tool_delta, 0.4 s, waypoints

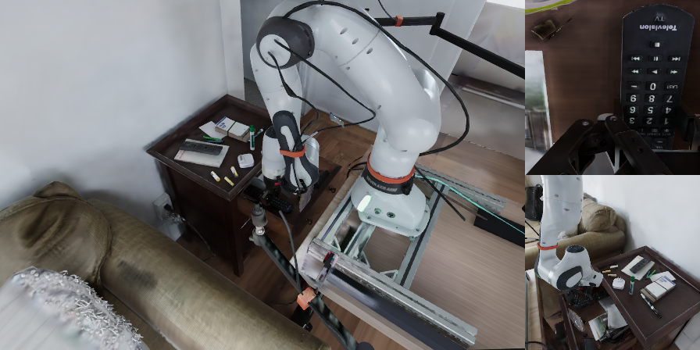R 40 926 735, -1 100 1, -57 0 -82, 49. Camera 1090, 0 73 69, 100 0 0

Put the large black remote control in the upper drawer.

R501500500500502500514
